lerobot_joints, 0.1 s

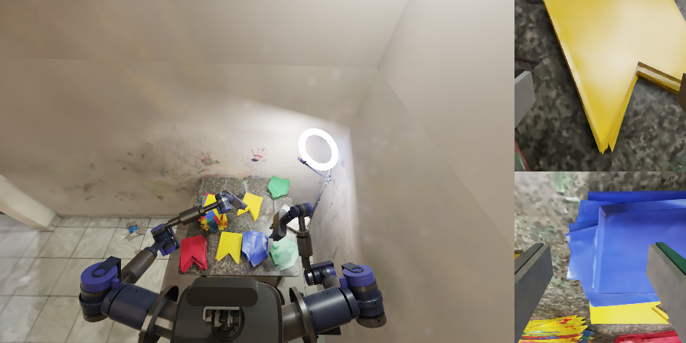R joints 122 -91 -85 -99 19 122 119, 412 -167 148, 5 31 -95, -99 10 -2, 50. L joints 34 85 -31 -66 -35 68 -27, 636 23 117, 39 -33 -86, -64 -76 0, 78. Camera -96 -66 1356, 63 -1 -78, 1 -100 2
{"right_j1.pos": 121.5, "right_j2.pos": -90.8, "right_j3.pos": -85.5, "right_j4.pos": -99.4, "right_j5.pos": 19.1, "right_j6.pos": 122.2, "right_j7.pos": 119.0, "right_grip.pos": 56, "left_j1.pos": 34.4, "left_j2.pos": 85.1, "left_j3.pos": -30.9, "left_j4.pos": -66.5, "left_j5.pos": -35.0, "left_j6.pos": 67.9, "left_j7.pos": -26.7, "left_grip.pos": 87}

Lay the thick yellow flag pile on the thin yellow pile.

{"right_j1.pos": 121.5, "right_j2.pos": -90.8, "right_j3.pos": -85.5, "right_j4.pos": -99.4, "right_j5.pos": 19.1, "right_j6.pos": 122.2, "right_j7.pos": 119.0, "right_grip.pos": 56, "left_j1.pos": 33.8, "left_j2.pos": 85.8, "left_j3.pos": -30.6, "left_j4.pos": -64.1, "left_j5.pos": -36.4, "left_j6.pos": 67.9, "left_j7.pos": -25.2, "left_grip.pos": 87}
